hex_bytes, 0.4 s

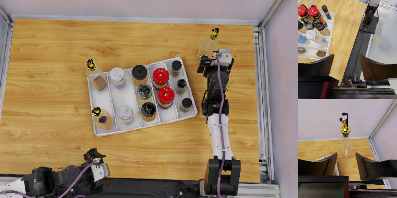R 242 1236 481, 8 23 97, 100 3 -9, 65. L -149 1241 63, 82 51 25, 29 0 -96, 90. Camera 1465, 0 97 25, 100 0 0

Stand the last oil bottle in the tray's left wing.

7FC8027FD8007FE809498800800800800800800000
